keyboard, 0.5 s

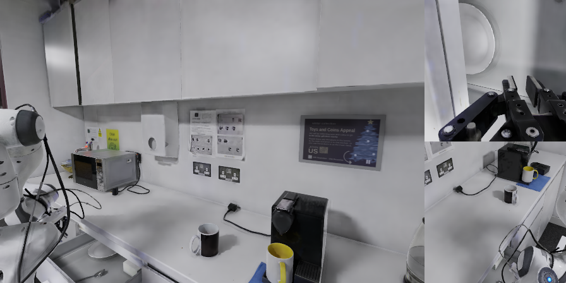R -721 583 936, 22 89 39, -51 45 -73, 21. Camera 559, 0 12 99, 100 0 0

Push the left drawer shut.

-
